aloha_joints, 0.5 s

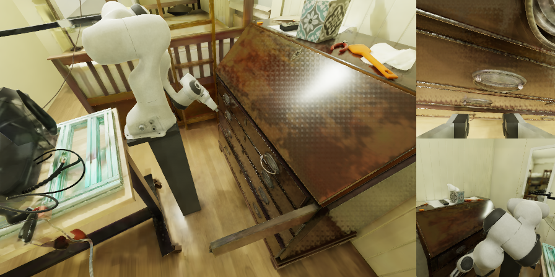R joints 100 83 -32 -126 17 187 114, 338 259 105, 55 -30 -78, -3 -94 34, 31. Camera 64 -644 772, 15 70 -70, 95 -30 -9
[1.744, 1.454, -0.552, -2.195, 0.293, 3.272, 1.990, 0.40]

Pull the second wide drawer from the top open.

[1.644, 1.563, -0.562, -2.028, 0.275, 3.250, 1.976, 0.41]
